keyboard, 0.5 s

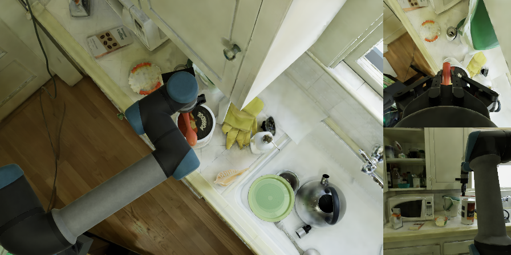R -25 1241 287, -1 100 5, 97 0 23, 21. Camera 1535, 0 98 18, 100 0 0

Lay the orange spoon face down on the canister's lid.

> f4 x20
